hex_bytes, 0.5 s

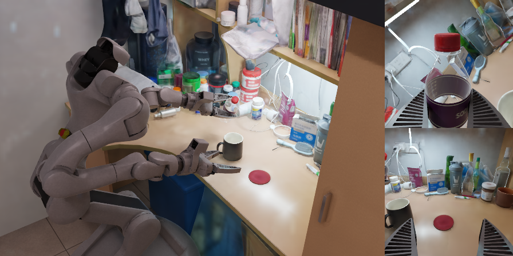R 136 1061 1324, 77 37 53, 57 -2 -82, 119. L 186 1048 1698, 91 31 27, 1 63 -78, 77. Camera 1256, 0 56 83, 100 0 0

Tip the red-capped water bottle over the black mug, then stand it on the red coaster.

80080080080080080001E84581885B7E982299B65E
